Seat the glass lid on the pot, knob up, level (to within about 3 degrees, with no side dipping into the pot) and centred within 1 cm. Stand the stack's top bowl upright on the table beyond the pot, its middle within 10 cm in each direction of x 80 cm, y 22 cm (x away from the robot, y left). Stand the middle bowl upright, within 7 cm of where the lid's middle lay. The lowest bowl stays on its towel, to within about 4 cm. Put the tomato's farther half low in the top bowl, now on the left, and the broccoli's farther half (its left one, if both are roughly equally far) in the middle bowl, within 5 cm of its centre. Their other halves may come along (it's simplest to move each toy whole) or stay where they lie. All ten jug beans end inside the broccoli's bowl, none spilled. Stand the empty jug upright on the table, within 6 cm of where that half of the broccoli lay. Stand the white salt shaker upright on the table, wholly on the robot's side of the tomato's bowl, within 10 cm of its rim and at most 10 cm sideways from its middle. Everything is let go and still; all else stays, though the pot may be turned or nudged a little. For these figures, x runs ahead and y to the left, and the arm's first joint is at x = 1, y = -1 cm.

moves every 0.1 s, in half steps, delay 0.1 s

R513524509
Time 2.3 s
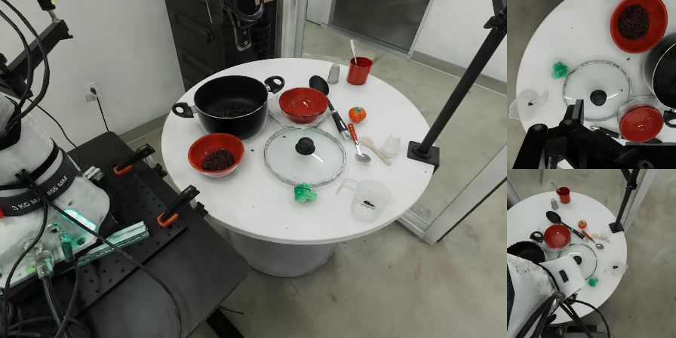C549 R489548360506599514451490586088e382454298

R528550521
R534562525
R541576530498502504500
R547582533495504506500
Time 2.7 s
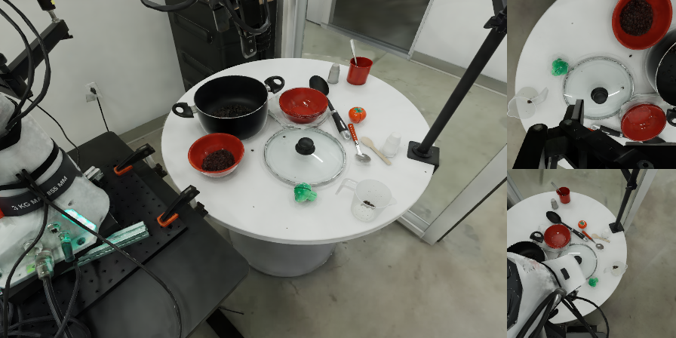C549 R493556362507599514451491587088e388452302

R553588535495504506500
R545570530495504506500
R549568533495506506500
R555568535495506506500
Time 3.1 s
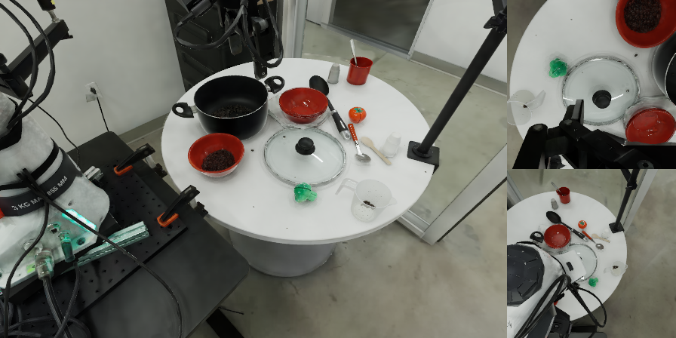C549 R497566366506599512452492587088e398449308

R561576538495508506500
R553564533495506506500
R555570533495506506500
R559574534496508504500
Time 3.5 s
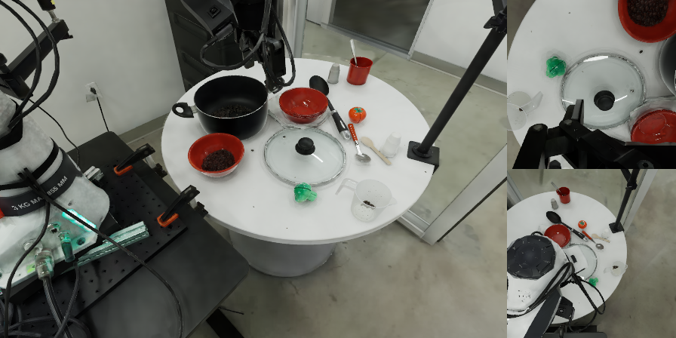C549 R503576370505599510454493588088e411448318

R563580538496508504500
R553568531496506504500
R555572531494506503500
R557576533494506503500
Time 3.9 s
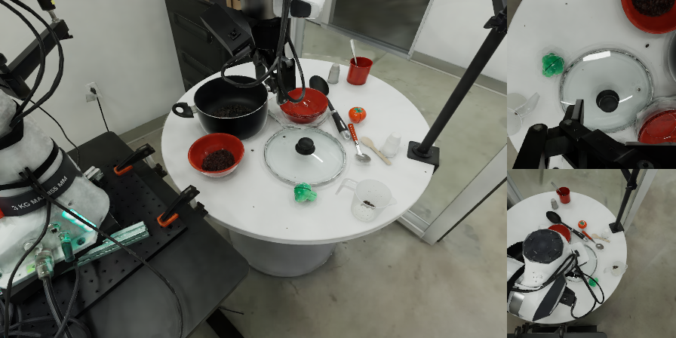C549 R508585373504600508456494590088e421450326

R561582538494506503500
R553570533496506504500
R555574537496506504500
R557578539496506502500
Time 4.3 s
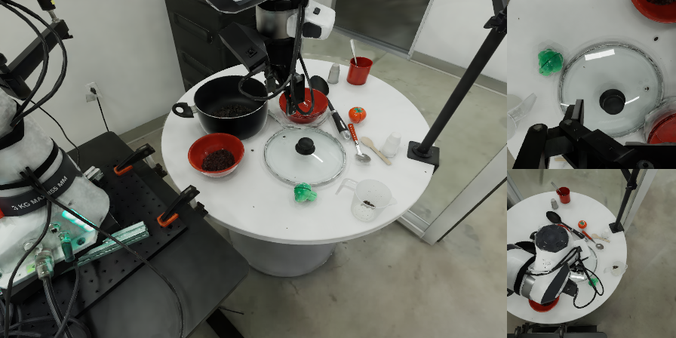C549 R513595377503600506458496591088e431454335

R560584542496506502500
R553572535496504502500
R555576537496506504500
R557580537496506504500
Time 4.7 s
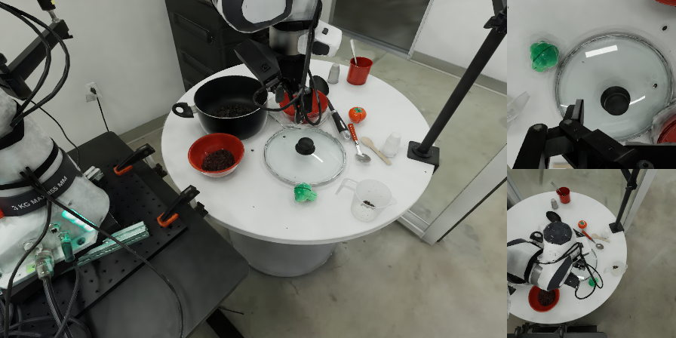C549 R519606381502600503459498591088e441461344

R560584542496508502500
R553574537498506502500
R549570533498506502500
R545562530498506502500
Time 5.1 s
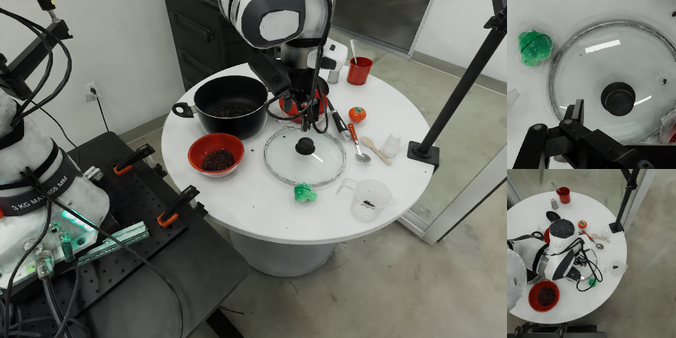C549 R524616385501600501460499592088e448468350

R544554526498508500500
R540546526500508500500
R534540523500506500500
R530534521
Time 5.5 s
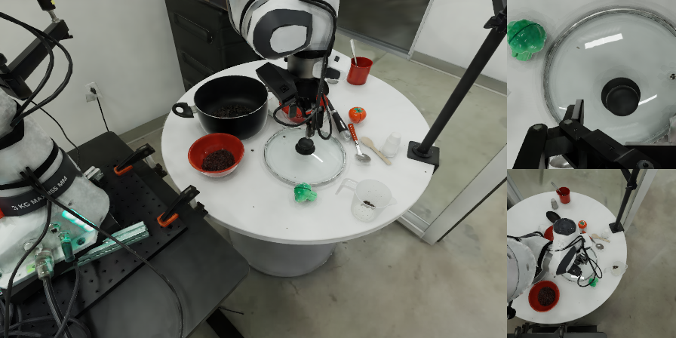C549 R528621387500600500462500592088e452473353

R528528519
R527526517500506502500
R525526516500506502500
R523526516500506502500
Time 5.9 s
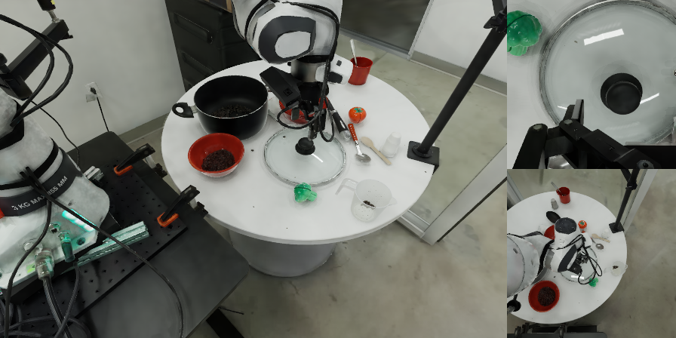C549 R530624388501600500462501592088e454476355

R519522514502506502500
R515518511
R513512509
R513510509
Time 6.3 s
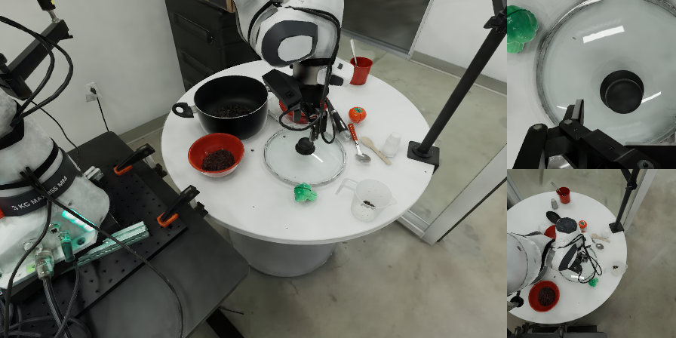C549 R531626389501600499463501593088e456478356

R511508509
R511508507
R510508505
R506506503
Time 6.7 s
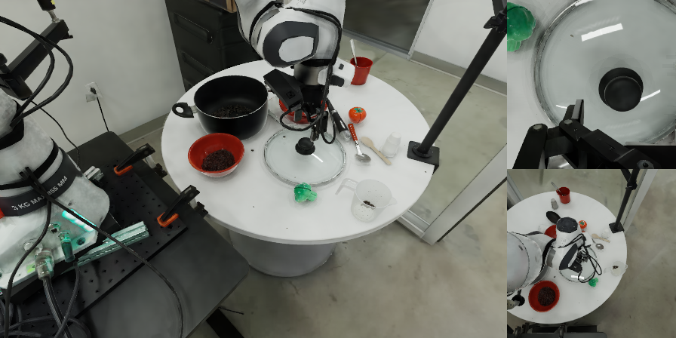C549 R532626389501600500464500593088e456479356

R502504502
hold
hold
R496496500
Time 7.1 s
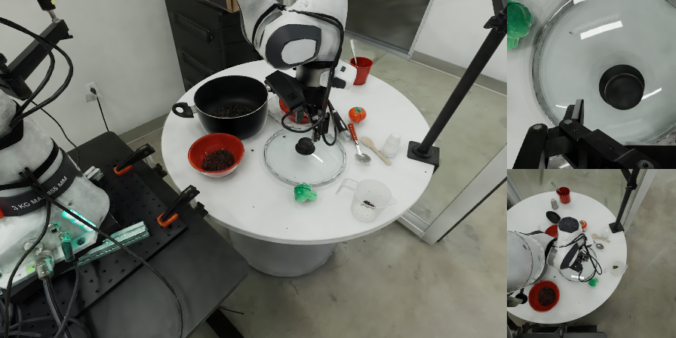C549 R532627390500600501465500593088e457479356

R498496498
R498496498
R498496498
R498496498
R498496498
R498496498
R498496498
R498496498
R498496498
R498496498
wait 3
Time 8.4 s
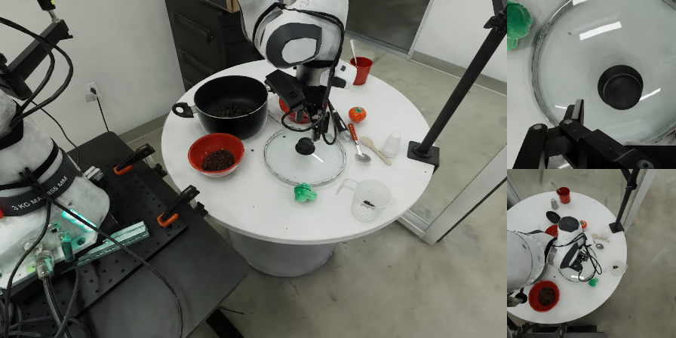C549 R532627390500600501465499593088e457479356

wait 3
R502520502498500500491
R507536509498500500491
R509538509498500500492
R511548511500500500491
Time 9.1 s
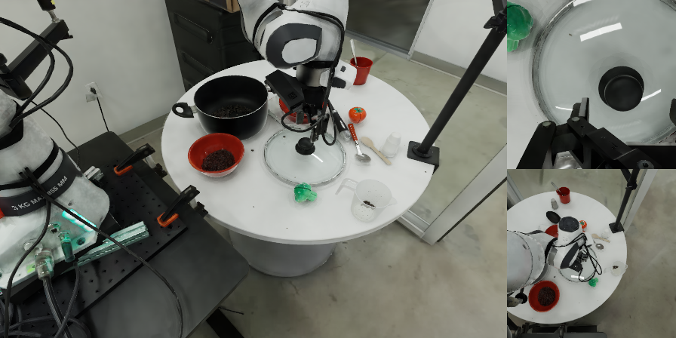C549 R532628389499600500465500594079e458480357

R513552513500500498491
R517552516500500496491
R519550516
R520546518
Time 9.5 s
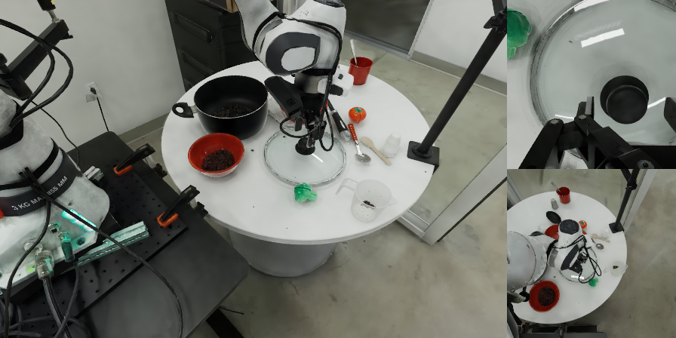C549 R531632389498600499464500593070e459482358

R520542518
R522540518
R522538518
R522536518
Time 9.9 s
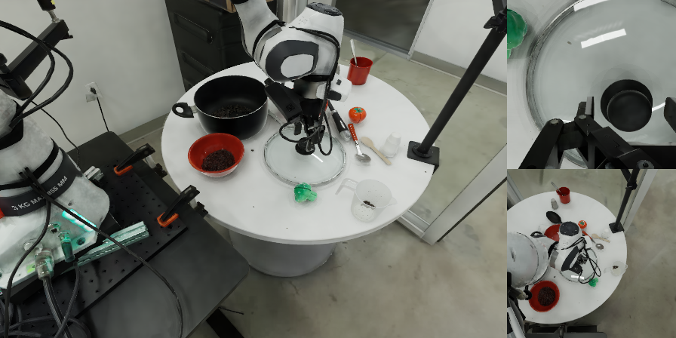C549 R531636389498600498464501593070e460485359

R521530516
R521526516504500496500
R521522516504500496500
R521520516504500496500
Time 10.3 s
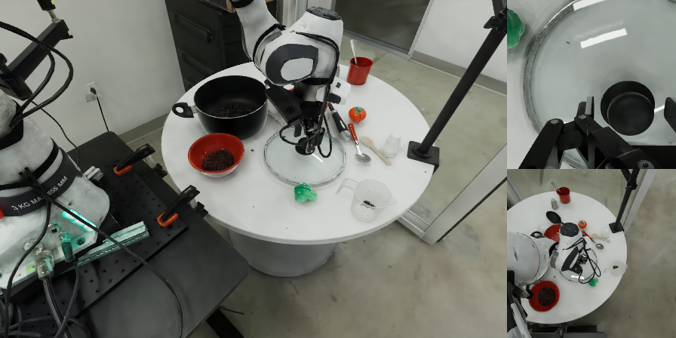C549 R531637389498600498464501593070e461486359

R519520516
R519520516
R517520512
R511516507
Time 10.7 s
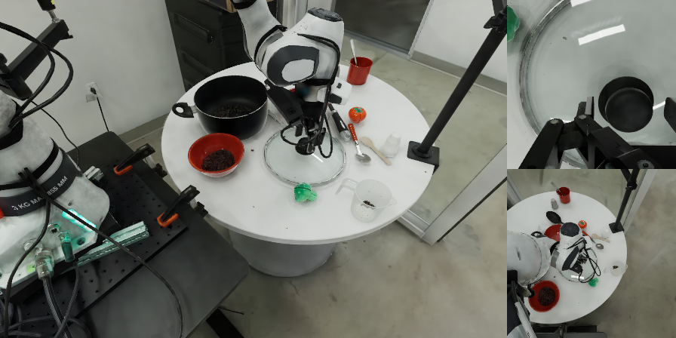C549 R533639390499600500465500594070e462488359

R508508505
R504502502
R502496502
R498494500
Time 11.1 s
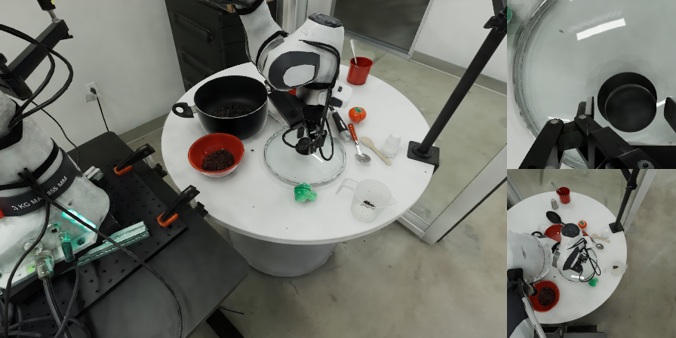C549 R534640391500600500465500594070e463489360

R498494498
R496496498
R496496498
R496496498
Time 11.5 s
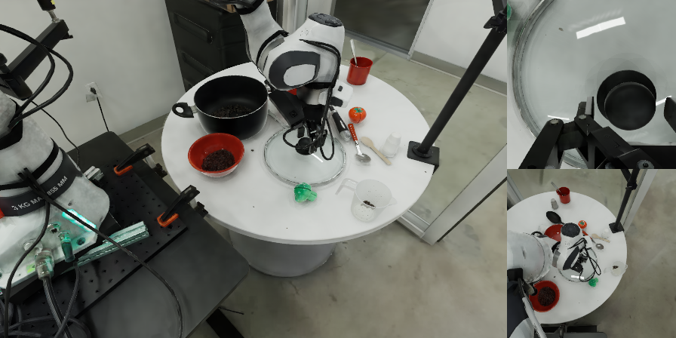C549 R534640391500600500464500593070e463489360

R496496498
R496496498
R496496498
R496496498
R496496498
R496496498
R496496498
R496496498
R496498498
R496498498
hold
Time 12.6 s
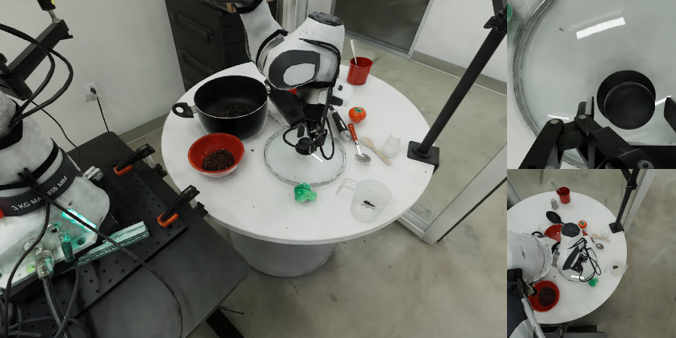C549 R534639391500600500464500593070e463489360

hold
hold
hold
hold
R500500500500500500460
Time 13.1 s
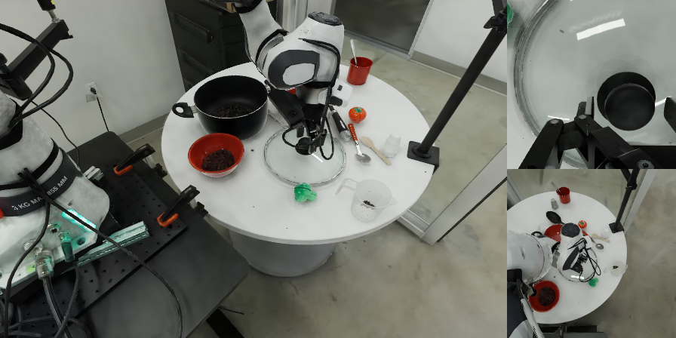C549 R533639391500600500464500593069e463489359

R500500500500500500460
R500500500500500500460
R500500500500500500460
R500500500500500500460
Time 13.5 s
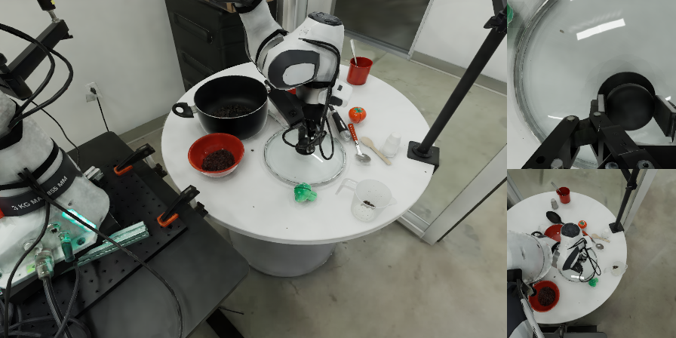C549 R533639391500600500464500593046e463489359

R500500500500500500460
R500500500500500500460
R500500500500500500460
hold
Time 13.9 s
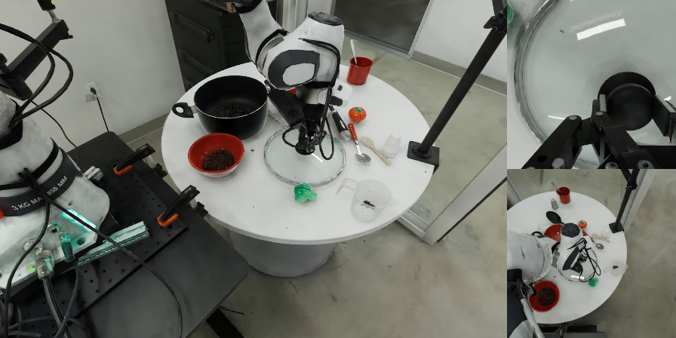C549 R533639391500600500464500593046e462489360

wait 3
R510482501486500501490
R520462502474500504490
R521434486472500501490
R522410476478502500490
R513390467498502496490
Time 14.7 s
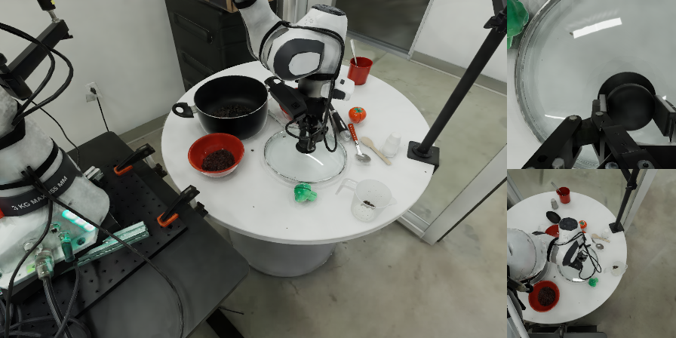C549 R534635389497600491463507592047e459486361

R502376456517504494490
R474366477518502496490
R449364505516502496490
R432384542512500497490
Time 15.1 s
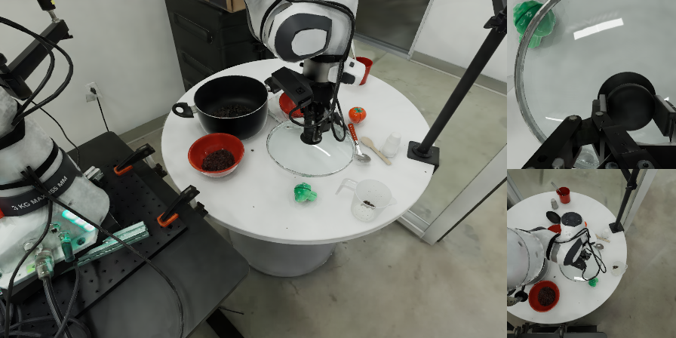C549 R533617385499600498464502593047e453475355

R420408565508500497490
R417430571
R437452552
R443462549
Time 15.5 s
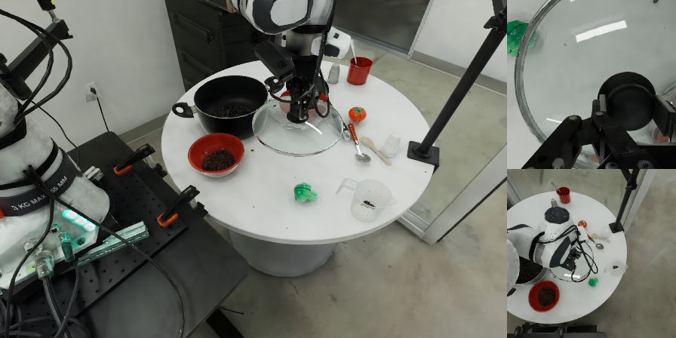C549 R522609394499600501463499593047e445467352

R447466549
R443466555
R455468546
R451470550
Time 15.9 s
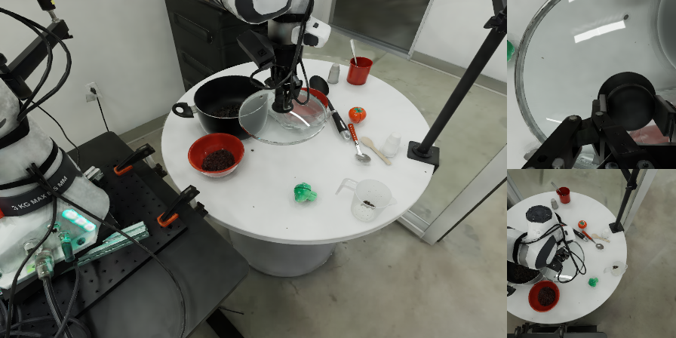C549 R513607402498600501463498593046e441465353

R449472553
R442474559496504496490
R455474550496504496490
R453476554
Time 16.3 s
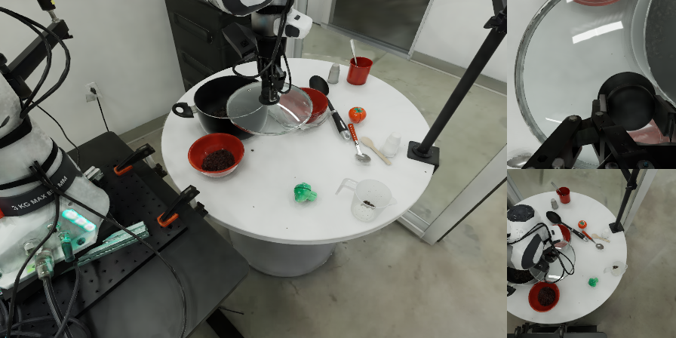C549 R503606411498600501463499593046e436463355

R451478556
R444480561
R455480550
R453482552
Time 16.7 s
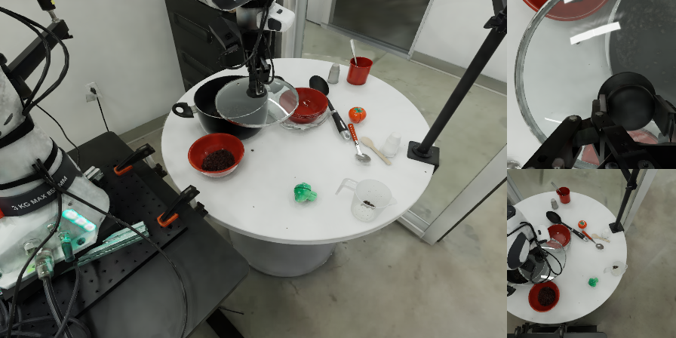C549 R495606418498600500463499593046e434463357

R451484554
R448484559498504496490
R457486552499504494490
R463488549499504494490
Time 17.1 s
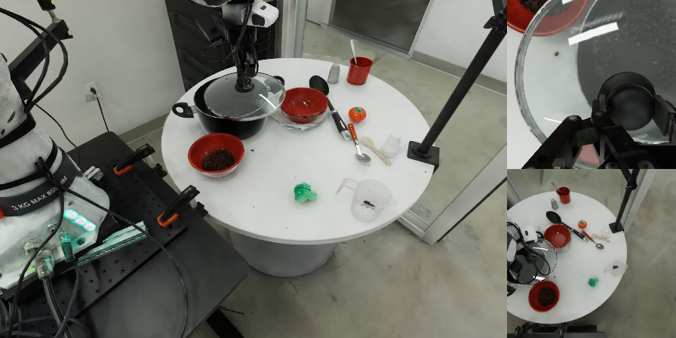C549 R487606425497600500463499593046e431463359

R472488544501504494490
R478490540501504494490
R484492537501504494490
R489492535501504494490
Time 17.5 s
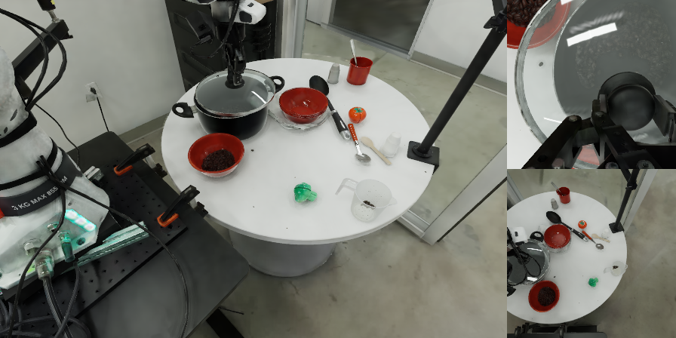C549 R481606429497600500463499593046e429463360

R493492533501504494490
R497494532501504494490
R499494532499504494490
R499494532499504494490
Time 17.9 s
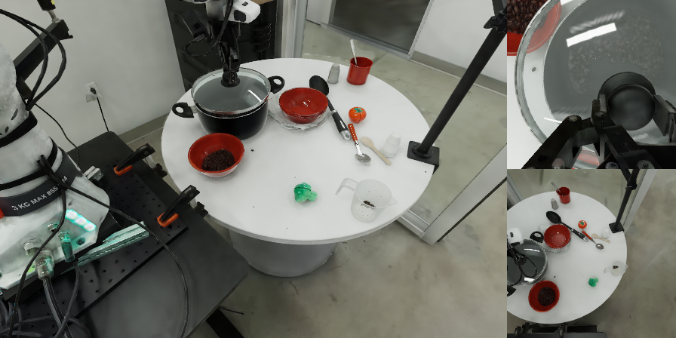C549 R477606432497600500463499593046e428463360

R499496534499502494490
R503496532501502494490
R509496529501504494490
R514494525501504494490
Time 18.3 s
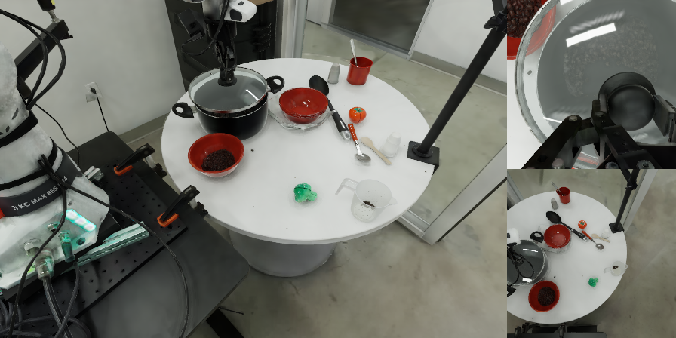C549 R475606433497600500463499593046e427463361

R516494524501504494490
R516494524501504494490
R516494524501504494490
R514496521499502494490
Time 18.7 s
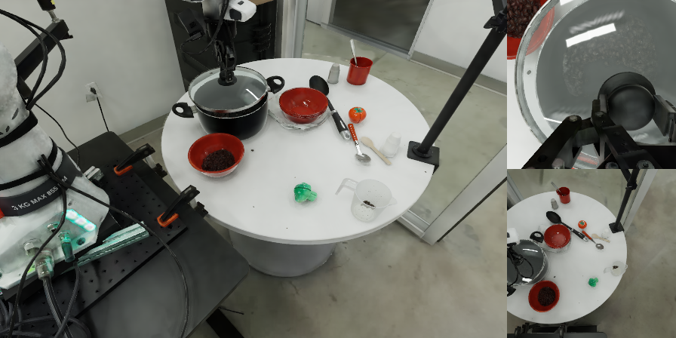C549 R476606434498600500464499593046e427463361

R510498517
R505502511
R502502502
R502502496
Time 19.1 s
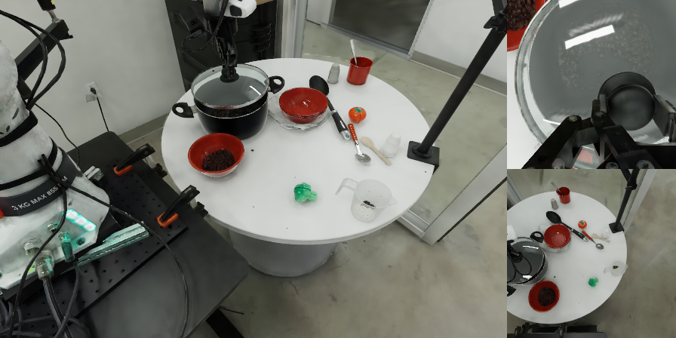C549 R477606436500600500464500593046e428464362

R503500494
R501498494
R498496496
R498496498
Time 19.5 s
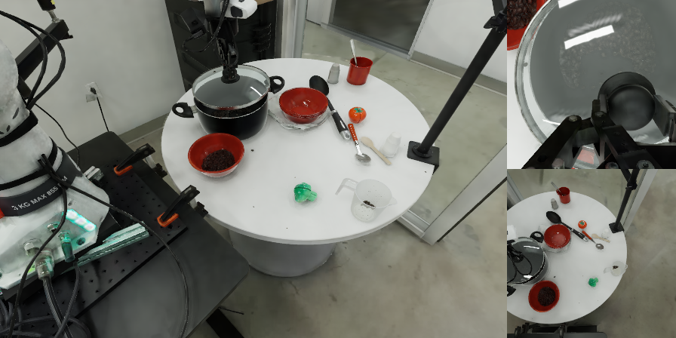C549 R478606436500600500464500593046e428464363

R496496498
R496496498
R492510495495500506490
R487524493491500511490
R488524495491500509490
R494530501495500508490
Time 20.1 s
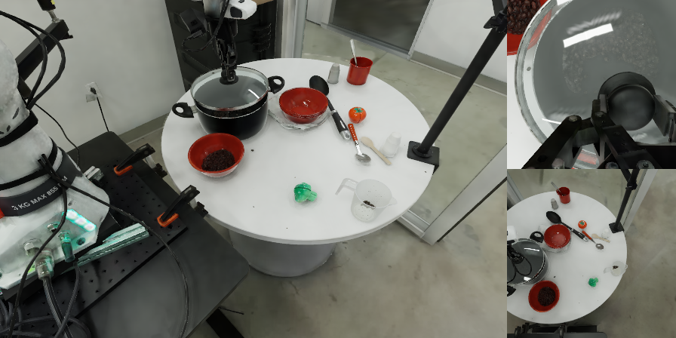C549 R476608434498600496464503593046e428465364

R497534506
R497528506
R497526508
R497522510
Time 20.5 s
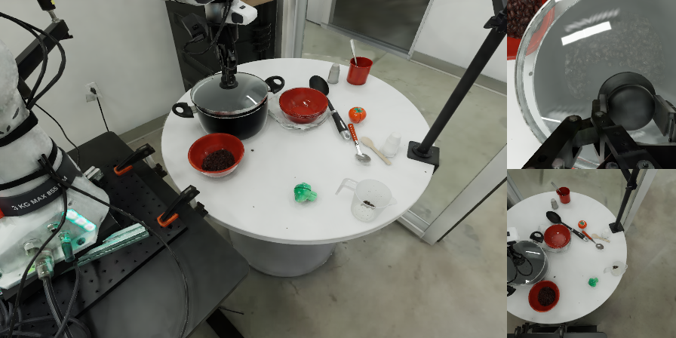C549 R476611434497600494464505593046e429467365

R499516512
R499512514
R500508518
R502508520
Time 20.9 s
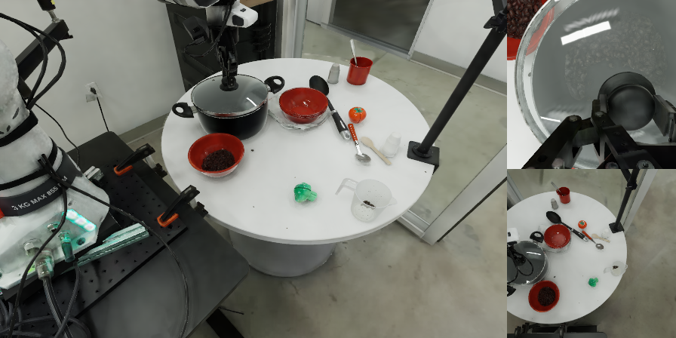C549 R477612434497600494464505593046e429468366

R502510518
R500512516506502503490
R497516512508502501490
R495516510510502499490
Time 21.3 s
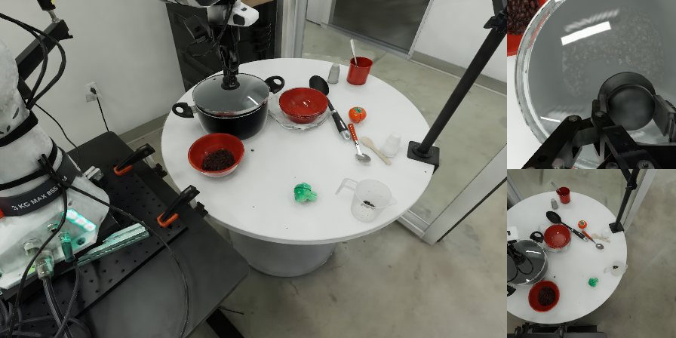C549 R477612436498600494464504593046e429468367

R495516508512502499490
R494516503512502499490
R492514501510502501490
R494512501508502501490
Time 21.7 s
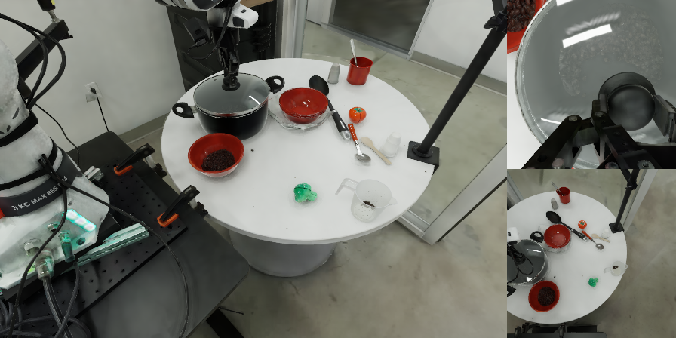C549 R477613436499600496464503593046e429468367

R494510503508502501490
R496508504508502501490
R496508504508502501490
R496508502506500503490
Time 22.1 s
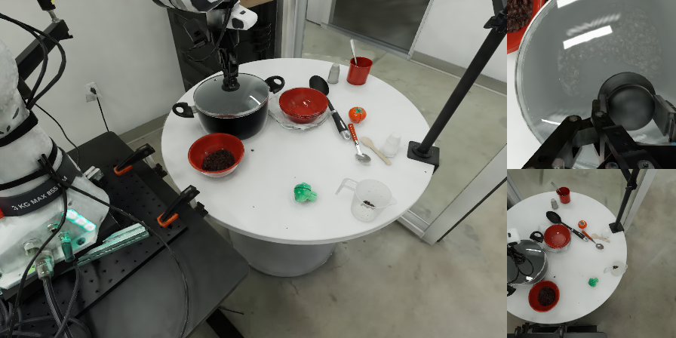C549 R477614436499600498465501594047e430469367

R498506500
hold
hold
hold
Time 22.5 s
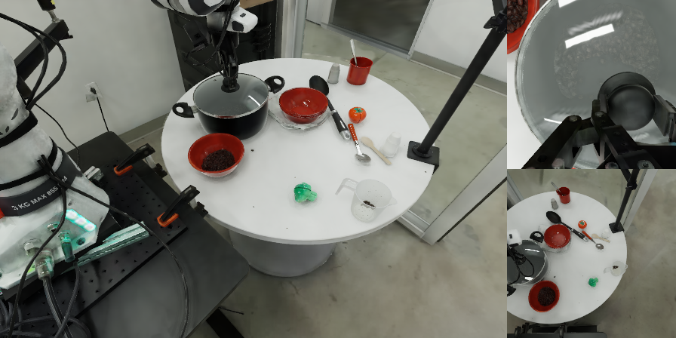C549 R477614436498600500465500594047e430469367

hold
R498500500500500500520
R498500500500500500520
R498500500500500500520
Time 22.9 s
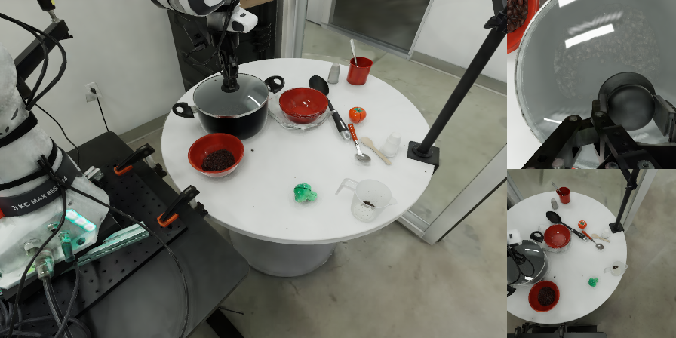C549 R477614437498600500464499593057e430469367

R498502498498500500514
R499502494498500500505
R501502494
R501502494
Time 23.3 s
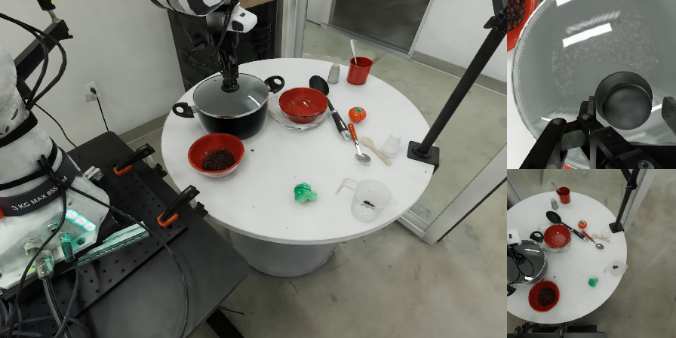C549 R477614437498600500464499593066e430469367

R501502494
R501502494
R501502494
R501502494
R500500496
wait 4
R518472502
R538444504
R564436502496502498493
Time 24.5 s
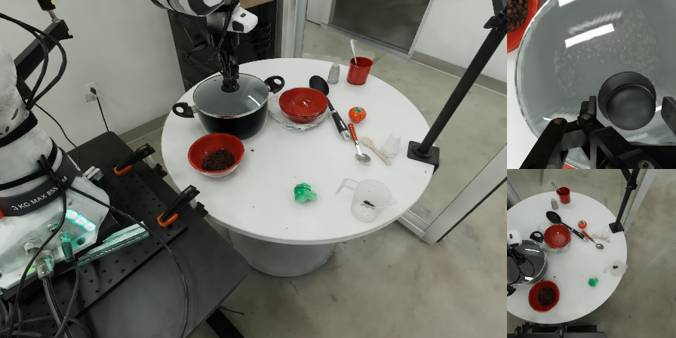C549 R478613436498600499464500593066e430468366

R582438500494502497493
R591450498492502497494
R595478493490502497494
R597500489490502497493
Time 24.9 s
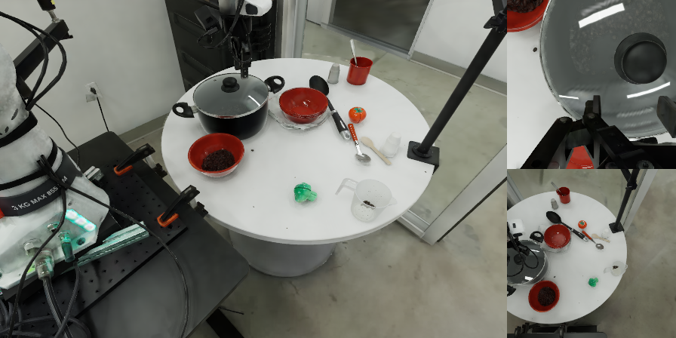C549 R492604434501600496467504594055e432467364

R599518489490502497494
R599534491490500497493
R601542491488500497493
R601546493488500497495
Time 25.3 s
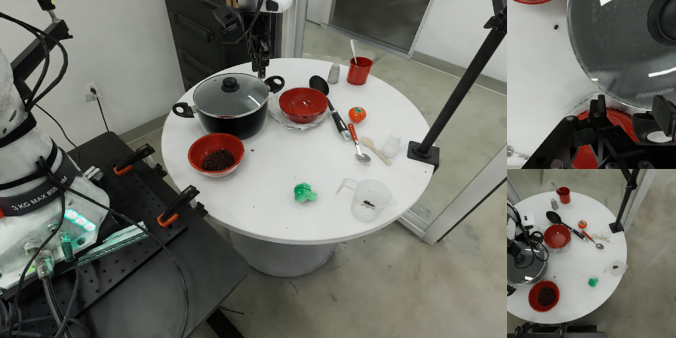C549 R503605430502600491469509595045e436470366

R601548493490500497494
R601550495490500497494
R601550493490502497495
R601550493490502497493
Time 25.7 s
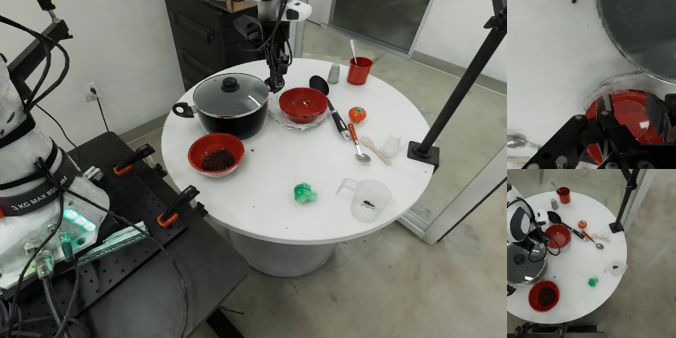C549 R518611425504599486471515595038e442478370

R603550496490500497493
R597550497490500497494
R576540503492500497500
R566538506494498497493
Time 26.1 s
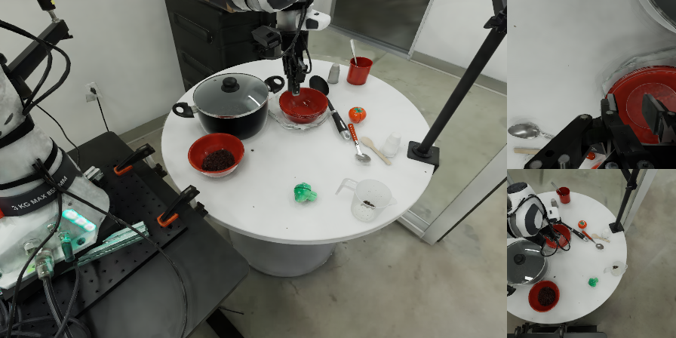C549 R529616422505598481473519594031e447485373

R558532507494498499493
R554528507496498500495
R552526507496498500500
R548524506
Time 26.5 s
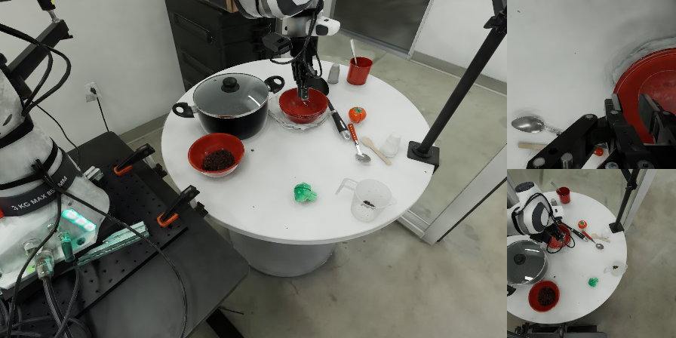C549 R535619421506598479474522594025e451491374

R541522508498498500500
R535522507
R533520507498498500500
R531520507
